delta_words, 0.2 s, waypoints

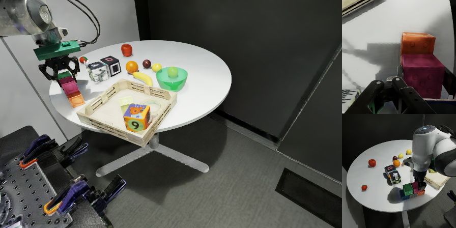R -442 381 634, -1 100 0, -79 -1 -61, 57. Camera 480, -1 67 75, 100 2 0

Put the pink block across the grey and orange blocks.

R up 6 near 1 tipaway 0 open 25
